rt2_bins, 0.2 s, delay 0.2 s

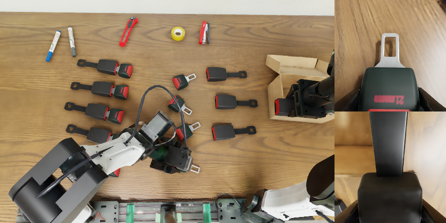R 296 -372 145, 6 10 -99, -100 8 -5, 49. L 148 -39 17, -25 -64 -72, -93 36 1, 51. Camera 60 28 788, 33 -4 -94, -2 -100 3

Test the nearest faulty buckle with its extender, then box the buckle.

0 134 122 127 128 127 128 239 128 128 128 128 128 128 230
